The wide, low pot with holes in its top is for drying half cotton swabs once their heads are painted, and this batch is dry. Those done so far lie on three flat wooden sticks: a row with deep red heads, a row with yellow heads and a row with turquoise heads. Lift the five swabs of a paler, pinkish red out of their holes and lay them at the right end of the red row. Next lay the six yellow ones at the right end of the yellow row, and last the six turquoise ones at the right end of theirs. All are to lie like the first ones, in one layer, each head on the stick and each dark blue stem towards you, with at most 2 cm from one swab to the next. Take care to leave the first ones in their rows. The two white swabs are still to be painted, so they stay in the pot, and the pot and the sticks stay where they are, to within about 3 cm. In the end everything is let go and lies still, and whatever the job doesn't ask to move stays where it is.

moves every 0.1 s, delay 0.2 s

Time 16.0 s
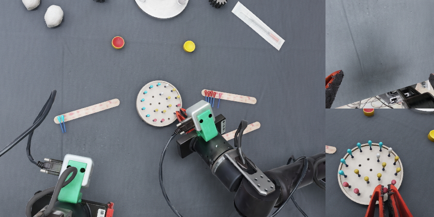C576 R547667268462564567587500550003 L497652226522597512596480481100

R530477519477509496497
R542490522466514494497
R545493528464515494497
R543495526463516494497
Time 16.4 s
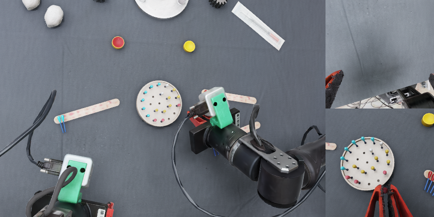C576 R554662268469583546591512540003 L497652226522597512596480481100

R541499523463517494497
R537501521463516495497
R532510518468514495497
R528517515473512496497
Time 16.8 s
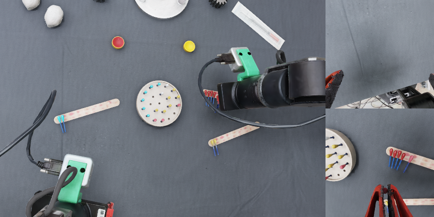C576 R570662275483598498598517511003 L497652226522597512596480481100

R512522505482507498497
R502525500490504499497
R496518498496501500497
R497512500
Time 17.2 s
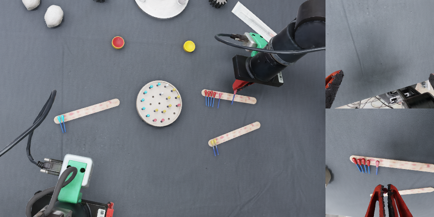C576 R580669280486594469599512491003 L497652226522597512596480481100

R499505501
R500501502
hold
hold
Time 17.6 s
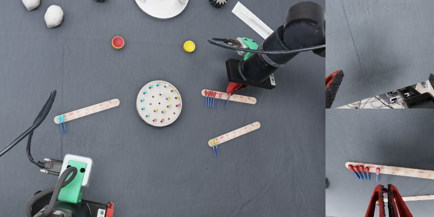C576 R579673279486593466599512490003 L497652226522597512596480481100

R500504501
R500509501
R500511500
R499510499
R499507500
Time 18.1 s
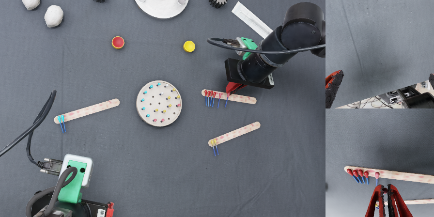C576 R579676280485593466599512490003 L497652226522597512596480481100

R500504500
R500502500500500500514
R500501500500500500510
R500501501500500500506
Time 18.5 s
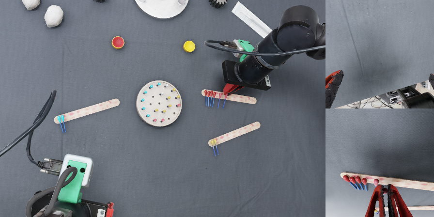C576 R579678280485593466599512490005 L497652226522597512596480481100

hold
hold
hold
hold
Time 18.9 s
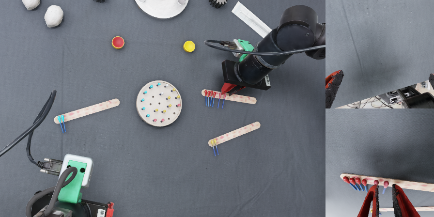C576 R579678280486593466599512490013 L497652226522597512596480481100

R501491500
R502482500501499500500
R494470498512494503500
R487462496522490505500
R477471486530484508500
R470484480534480509500
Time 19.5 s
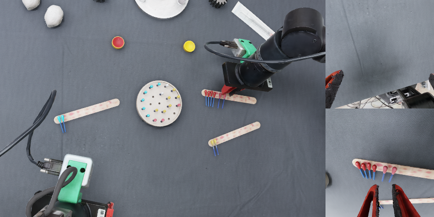C576 R576671278485596475599515498013 L497652226522597512596480481100

R467492474534479510500
R467496473534479510500
R466497473535479510500
R463499471534479509500
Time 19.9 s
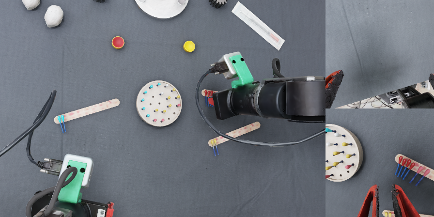C576 R563663273472594519592520535013 L497652226522597512596480481100

R460502470530481509500
R457504470526484509500
R467511481515490506500
R480519493505495503500
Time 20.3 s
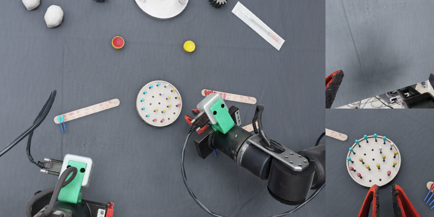C576 R549662265452571551575504566013 L497652226522597512596480481100

R492514505503499500500
R497509505
R498504502
hold
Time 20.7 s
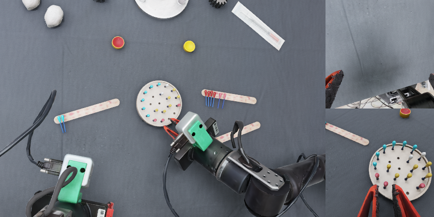C576 R541667261445564553570501571013 L497652226522597512596480481100

hold
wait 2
R498504502
R497508503
R496509503
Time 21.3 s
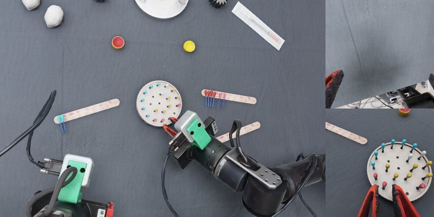C576 R541668262445564554570500571013 L497652226522597512596480481100

R496508503
R497506502
R498504501
R499502500500500500487
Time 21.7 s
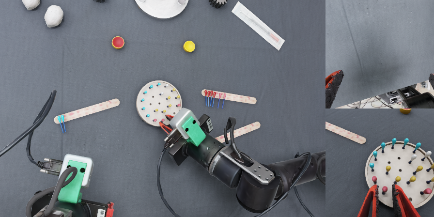C576 R540671263445564554570500571013 L497652226522597512596480481100

R499500500500500500487
hold
hold
hold
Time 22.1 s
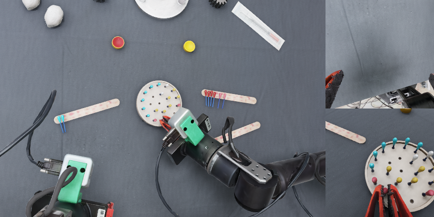C576 R539672264445564554570500571003 L497652226522597512596480481100

hold
R499498499
R499495499
R499493500
R499492501
R499490501
R499489501
R499486501
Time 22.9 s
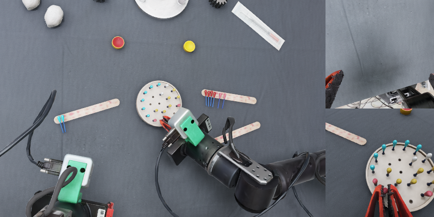C576 R539671264446564554570500571003 L497652226522597512596480481100

R499483502
R512477506493504499498
R525473509487508497498
R540478519477515494498
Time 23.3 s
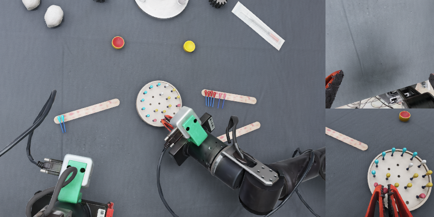C576 R539666263446566552571502570003 L497652226522597512596480481100

R554491525467521490498
R556495530465523488498
R552496528464524489498
R548499524464524490498
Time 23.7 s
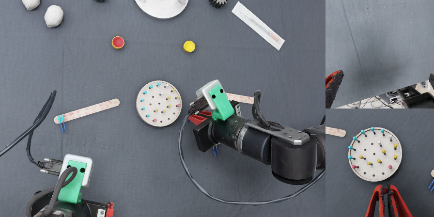C576 R554661267464588530585518549003 L497652226522597512596480481099

R548501523463523489498
R546509521467520491498
R542516520472519492498
R524523510482512494498
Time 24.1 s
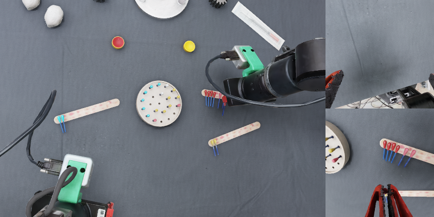C576 R574663275482597486598519509003 L497652226522597512596480481099

R506528502491506497498
R496521497496501500498
R497512498
R500505500
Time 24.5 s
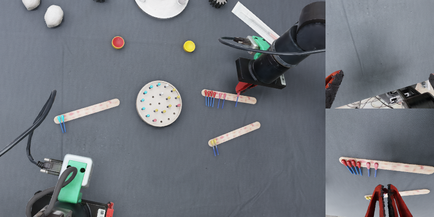C576 R583671279486594468599512491003 L497652226522597512596480481099

hold
hold
hold
R500505500
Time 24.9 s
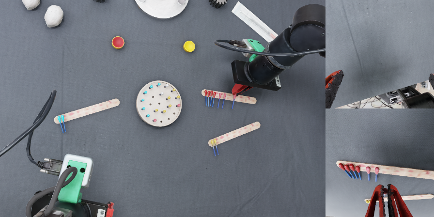C576 R583673279486593467599512491003 L497652226522597512596480481099

R499509500
R498511498
R498510498
R499507499
R500505500
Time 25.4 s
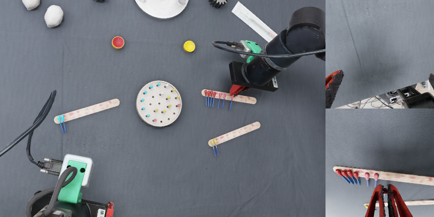C576 R582676279485593466599512490003 L497652226522597512596480481099

R499502500501500500514
R500501500501500500511
R500501500500501500506
hold
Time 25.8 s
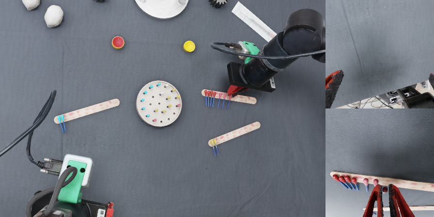C576 R582678279485593467599512491009 L497652226522597512596480481099

hold
hold
hold
R501490500
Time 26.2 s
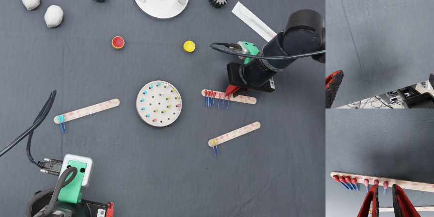C576 R582678279485593467599512490013 L497652226522597512596480481099

R502481500
R490469498511496501500
R482463496521493502500
R467472485529487504500
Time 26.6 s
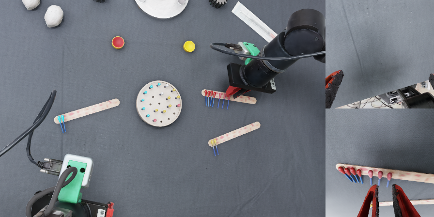C576 R581674278485594469599512491013 L497652226522597512596480481099

R460484480534485504500
R455492474536483505500
R454495472537483505500
R450497470538482507500
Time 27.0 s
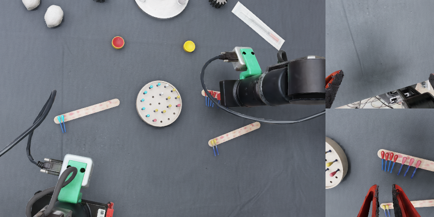C576 R569664275483598510598516512013 L497652226522597512596480481099

R446498468537481509500
R447503467530484507500
R450507470524488506500
R463512484514494502500
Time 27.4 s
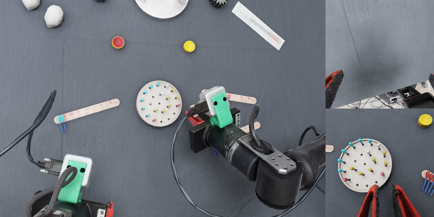C576 R547662264464573558588507546013 L497652226522597512596480481099

R479519496505500499500
R490512505503501498500
R495508504
R498504502
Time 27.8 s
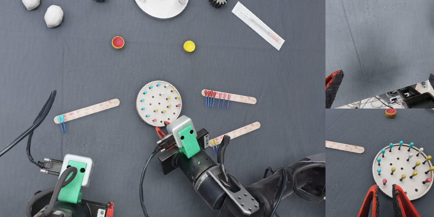C576 R537666260460564566586502551013 L497652226522597512596480481099

hold
hold
hold
R499504503
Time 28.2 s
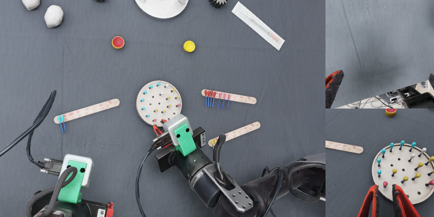C576 R536668261460564566586501551013 L497652226522597512596480481099

R498508505
R498510505
R498509505
R498506503
R498503502
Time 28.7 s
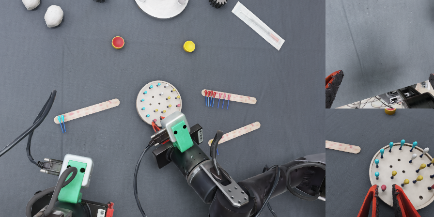C576 R536671263461564566586500551013 L497652226522597512596480481099

R498501500499501500487
R499500500499501501487
hold
hold
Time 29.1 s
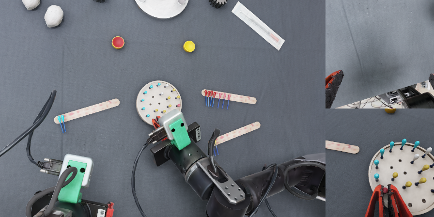C576 R535672264461564566586501550003 L497652226522597512596480481099

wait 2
R499497500501500500497
R499494501
R499494500
R499492500
R499491500
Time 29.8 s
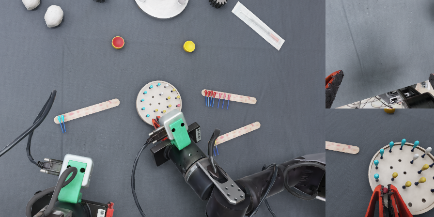C576 R536672264461564566587501550003 L497652226522597512596480481099

R499490500
R499487500
R499483500
R511477504494500501497
